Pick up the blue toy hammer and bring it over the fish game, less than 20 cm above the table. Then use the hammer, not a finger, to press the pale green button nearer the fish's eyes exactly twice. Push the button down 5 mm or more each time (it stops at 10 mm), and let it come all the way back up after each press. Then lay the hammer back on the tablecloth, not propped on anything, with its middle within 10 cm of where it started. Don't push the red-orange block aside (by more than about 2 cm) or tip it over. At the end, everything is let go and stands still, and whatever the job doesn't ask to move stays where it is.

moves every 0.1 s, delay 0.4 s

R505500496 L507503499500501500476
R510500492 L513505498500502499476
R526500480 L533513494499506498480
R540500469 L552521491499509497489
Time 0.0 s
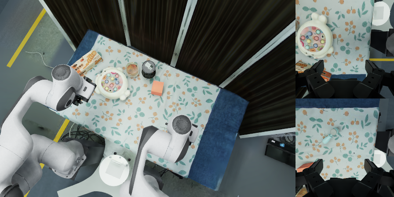C577 R535786273503600501461502408085e487703162 L423789320500600499457499410085e372703214

R555500456 L570530486498512497500
R562501447 L580536484497514497500
R559501447 L585539483496514497500
R553502450 L586539484495513497500
R537502462 L588537486495513497500
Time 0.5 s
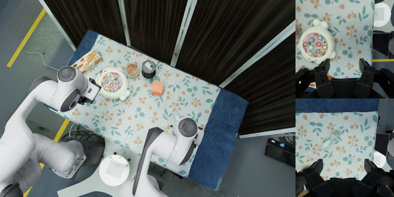C577 R545786267503600501460502408085e487704162 L434792318502600499450501413061e374701219

R525502472 L589537488495513497500
R512500484 L590537488495513497500
R505500492 L590538488494514497500
R502499495 L591538487494514497500
R501499496 L591538488493514497500
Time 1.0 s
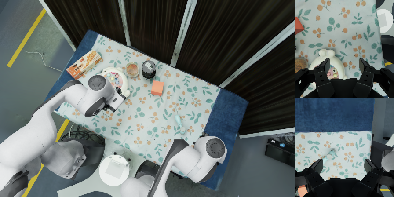C577 R565786251502600502459502409085e485704161 L464805311506600496434501425061e384696235

R501499496 L592539488493515497500
R501499496 L592539488493515497500
R501499496 L593540489494516497500
R500499497 L592541490495516497500
R500500497 L592541490495516497500
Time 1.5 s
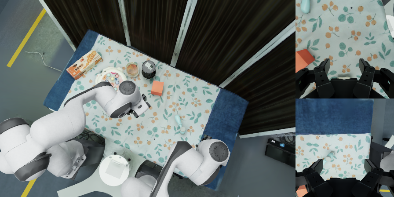C577 R566786250502600502460502408085e485705160 L495816305508599491422500438061e403697254

R499500498 L593541490495516498500
R499501498 L588539491495516498500
L582537492495515499500
L563530495496512500500
L548523498497509500500
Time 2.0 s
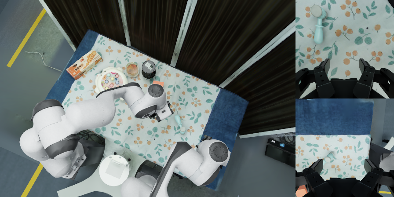C577 R566786249503600501462502408085e485705160 L527829299509598483412501453061e424708270

L529514501498506501500
L515507502498504501500
L507503502499503501500
L503501501499503501500
L501501500500503501500
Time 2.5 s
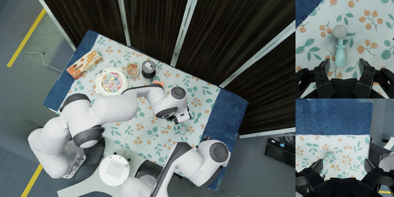C577 R566786249503600501461502408085e485705160 L549839296509597478406501465061e440722278

L500502499500503501500
L500503499
L500503499
L501502499
hold
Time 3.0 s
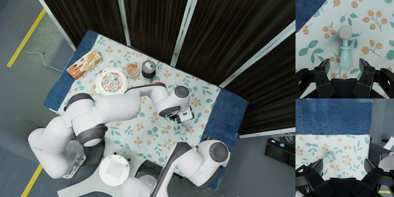C577 R566786249503600501461502408085e485705160 L550839297508597478406500466061e442725280

hold
hold
hold
hold
hold
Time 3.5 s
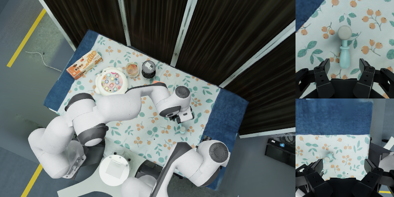C577 R566786249503600501461502408085e485705160 L551840296508597477405500468061e443726280

L499505500
L499511499
L499526498
L500541498
L502547499
L503547501
L503537502
L504525504
L505513505
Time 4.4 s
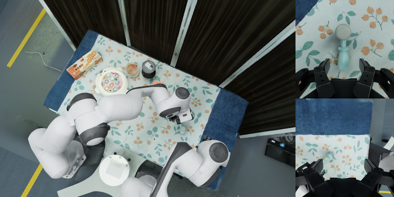C577 R566786249503600501461502408085e485705160 L550847295506597477405498468061e445729281

L505505505
L505501505
L504500505
L504501504
L503501504
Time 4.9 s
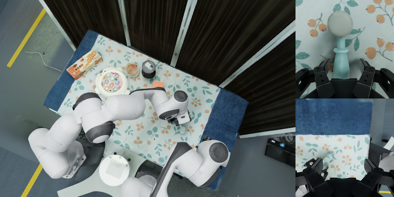C577 R566786249503600501461502408085e485705160 L549858294506597476405498468061e448735283

L502501503
L501501502
hold
hold
hold
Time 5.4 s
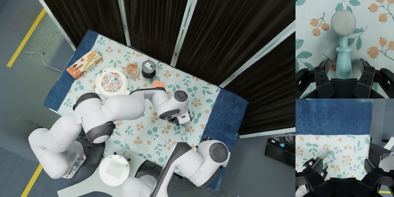C577 R566786249503600501461502408085e485705160 L550857295507597477405499468061e448735283

hold
hold
L499500499499499500460
L499500499499499500460
L499499499499499500460
L499499499499499500460
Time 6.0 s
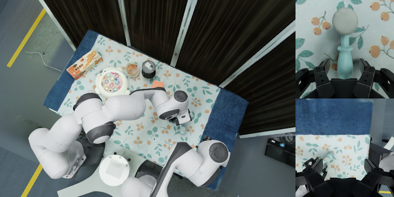C577 R566786249503600501461502408085e485705160 L551858296508597478405500468061e448735282

L499499499499499500462
L499499499499499500471
L498492499499499500472
L498485500499499500472
L497464500
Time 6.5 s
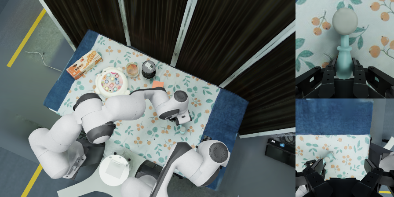C577 R566786249503600501461502408085e485705160 L551857296508597478405500468029e448735282

L495443501
L487423506500500501490
L477410510500501502490
L456423524501503503490
L438442535501504503490
L424469544501505503490
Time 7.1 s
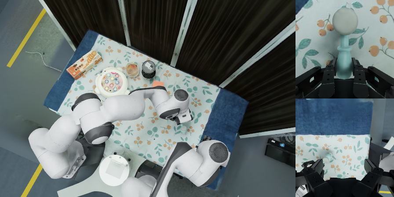C577 R566786249503600501461502408085e485705160 L552848297509597478406502467029e445730281

L417487548501506503490
L415497548502507504490
L417499546503508504490
L421497546504508503490
L423494546506509502490
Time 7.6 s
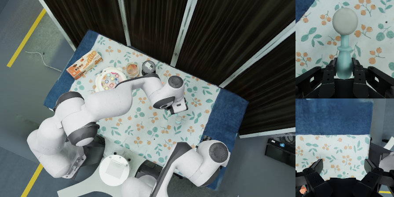C577 R566786249503600501461502408085e485705160 L536828313507598482404502471029e433717280

L424493548507510502490
L423494549508510502490
L424494550508510502490
L424495550507510502490
L425495550507510501490
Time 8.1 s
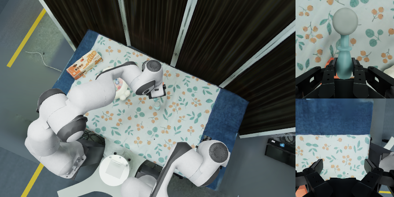C577 R566786249503600501461502408085e485705160 L508830334502599485402499480029e421711282

L426496550507510501490
L427496550506509501490
L428496550506508502490
L429496550505507502490
L430496550505507501490
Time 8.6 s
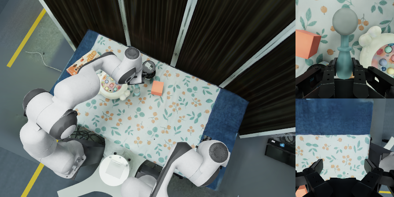C577 R566786249503600501461502408085e485705160 L480830356500600493400500491029e413708283

L435496547504505501490
L440497545503504501490
L456498535501503501490
L471499528501503501490
L488500517
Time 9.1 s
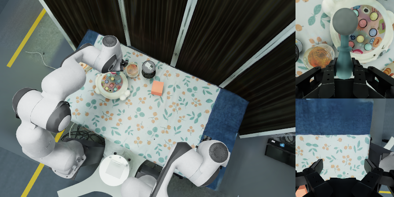C577 R566786249503600501461502408085e485705160 L453830376500600499400500498029e406707286

L498500510
L502500506
L502499504
L502499504
L502499504
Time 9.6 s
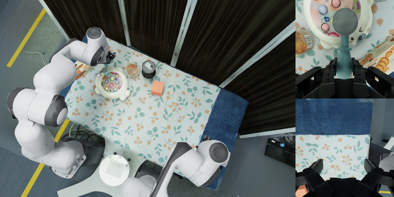C577 R566786249503600501461502408085e485705160 L440830385499600501400499500029e402708289

L502499503
hold
hold
hold
L498500499
L498499499
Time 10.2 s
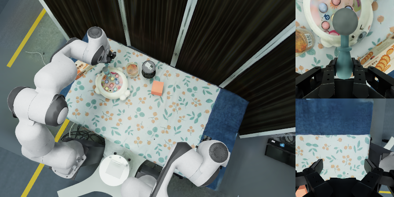C577 R566786249503600501461502408085e485705160 L441830386499600501400499502029e402708289

hold
hold
hold
hold
hold
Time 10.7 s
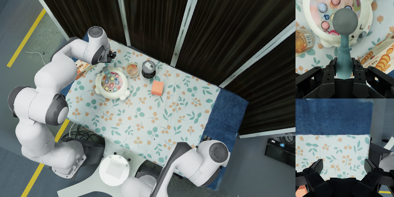C577 R566786249503600501461502408085e485705160 L441830386499600501400499502029e403709290

L500506499
L500513500
L500522500
L500529500
L501530502
L501528502
L500520502
L500513503
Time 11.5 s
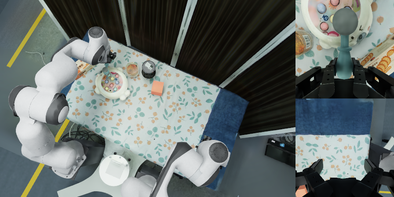C577 R566786249503600501461502408085e485705160 L441833385498600499400498502029e403710292

L500506503
L500503503
L500503503
L500503503
L500503503
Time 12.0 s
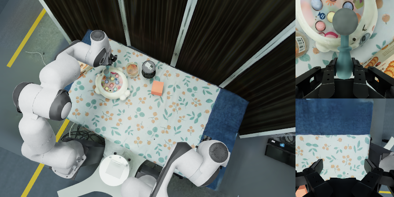C577 R566786249503600501461502408085e485705160 L441840385498600498400498502029e404712295

L500503501
L499503500
L499502499
L499501499
hold
hold
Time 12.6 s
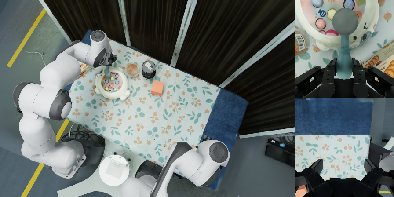C577 R566786249503600501461502408085e485705160 L441841386499600500400499502029e404713295

hold
L499492499
L499484499
L500475499
L500466498
L500471497
L500479496
L500497495
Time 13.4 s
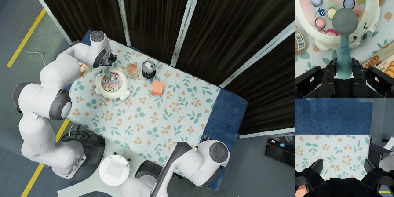C577 R566786249503600501461502408085e485705160 L441840387499600501400499501029e404712295

L501513495
L501519495
L502521497
L502516500
L502510501
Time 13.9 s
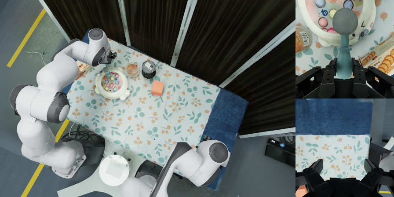C577 R566786249503600501461502408085e485705160 L441835386499600502400499501029e403711293

L502504502
L502501502
L502500502
L502500502
L502500502
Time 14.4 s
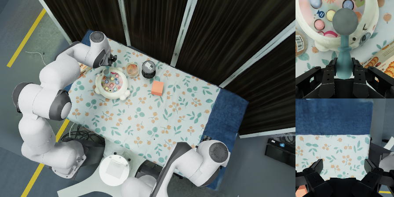C577 R566786249503600501461502408085e485705160 L440841385499600501400499501029e404712295

L502500502
L502500502
L502500502
L502500502
L502500502
L502500501
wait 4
L499493500
L499487500
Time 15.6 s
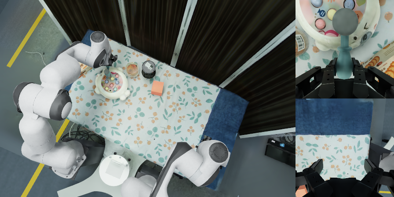C577 R566786249503600501461502408085e485705160 L441841386499600501400499502029e404712295

L506470494
L512454487
L530453469498499500490
L546457453497498500490
L559471440496496500490
L563483432496496500490
L562491430495494499490
L559494431494493499490
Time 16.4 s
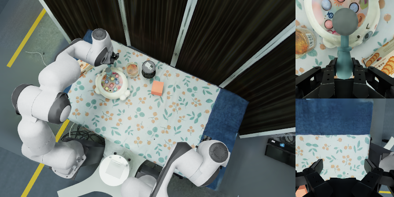C577 R566786249503600501461502408085e485705160 L448831384498600501400498501029e405710290

L556493434494492499490
L555492436493492499490
L556491436493491499490
L557490437493491499490
L559490439493491499490
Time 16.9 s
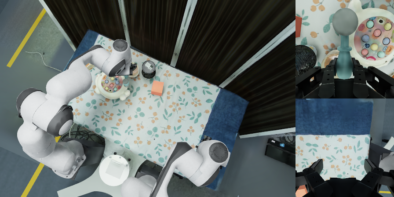C577 R566786249503600501461502408085e485705160 L476828362499600497400499495029e411707283

L561491441493491498490
L563493442492491498490
L564495443492490498490
L565496444492491499490
L566497445492491499490
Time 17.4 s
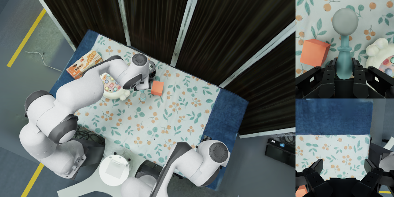C577 R566786249503600501461502408085e485705160 L499826339501600492401499485029e417708279

L567496445492492499490
L567496445492492498490
L567502446492493498490
L566508447493494499490
L554531456493495499490
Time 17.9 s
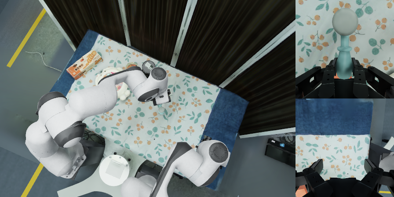C577 R566786249503600501461502408085e485705160 L524825317504599486403500474029e426711277

L543551466494496500490
L528566481495497500490
L518573494497498499490
L511561502
L508545504
